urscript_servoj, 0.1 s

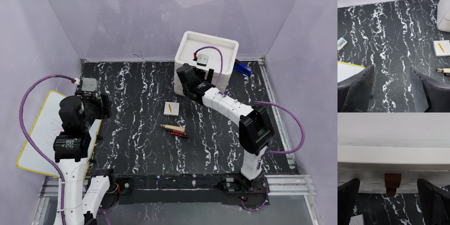R joints 38 108 87 -17 52 28, 461 -108 199, 87 -33 -36, -34 -94 5, 84. L joints 1 42 63 -39 9 3, 251 286 323, 94 -14 -31, -14 -99 -1, 54. Camera -178 32 975, 50 0 -87, -1 -100 -1
servoj([0.6566, 1.8811, 1.5231, -0.2894, 0.9068, 0.4932]) # right
rq_move(20) # right
servoj([0.0246, 0.7403, 1.0971, -0.6806, 0.1562, 0.0504]) # left
rq_move(104) # left

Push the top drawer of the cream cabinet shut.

servoj([0.6503, 1.8831, 1.5188, -0.2604, 0.9016, 0.4885]) # right
rq_move(21) # right
rq_move(103) # left
